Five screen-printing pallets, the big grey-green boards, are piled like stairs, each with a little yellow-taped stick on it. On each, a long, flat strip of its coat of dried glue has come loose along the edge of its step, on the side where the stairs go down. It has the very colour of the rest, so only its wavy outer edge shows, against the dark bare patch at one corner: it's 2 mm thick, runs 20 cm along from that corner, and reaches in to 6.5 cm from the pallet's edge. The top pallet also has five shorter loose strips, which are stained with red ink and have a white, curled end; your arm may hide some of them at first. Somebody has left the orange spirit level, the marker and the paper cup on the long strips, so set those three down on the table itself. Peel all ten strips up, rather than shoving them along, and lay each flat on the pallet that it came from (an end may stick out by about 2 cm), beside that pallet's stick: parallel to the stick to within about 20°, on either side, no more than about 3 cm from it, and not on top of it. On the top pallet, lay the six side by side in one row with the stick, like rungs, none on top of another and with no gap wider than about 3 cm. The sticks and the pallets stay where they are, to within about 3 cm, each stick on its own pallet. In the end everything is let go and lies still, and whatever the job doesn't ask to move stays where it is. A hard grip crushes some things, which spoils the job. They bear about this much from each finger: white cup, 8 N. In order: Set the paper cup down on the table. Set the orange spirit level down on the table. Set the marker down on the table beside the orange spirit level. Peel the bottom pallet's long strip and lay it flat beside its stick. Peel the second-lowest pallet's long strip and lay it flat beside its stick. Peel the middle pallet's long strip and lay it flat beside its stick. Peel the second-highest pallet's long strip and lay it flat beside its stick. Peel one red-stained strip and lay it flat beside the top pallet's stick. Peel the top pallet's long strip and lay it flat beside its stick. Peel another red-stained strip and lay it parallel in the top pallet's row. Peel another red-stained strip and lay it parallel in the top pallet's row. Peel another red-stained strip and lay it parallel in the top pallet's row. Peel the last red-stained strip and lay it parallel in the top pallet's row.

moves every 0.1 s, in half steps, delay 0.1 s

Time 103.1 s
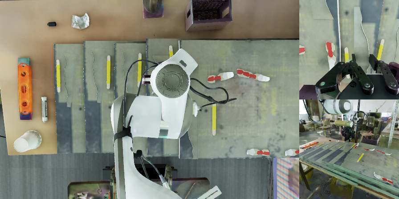C594 R516726254501600503400501498038e506610143

R487544543494498502490
R486548531494498502490
R486538523494498502490
R485532519
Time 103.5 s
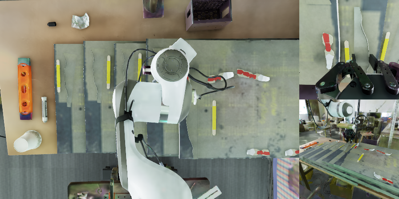C594 R516733260501600501400501498038e507616151

R487524515
R487522511
R487520511
R487518511
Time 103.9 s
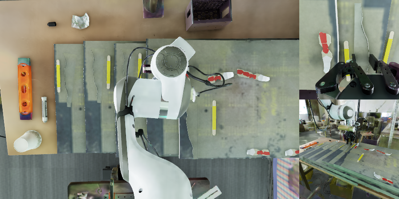C594 R516736260501600500400501498038e507618153

R487518511
R487518511
R487514509
R487508509
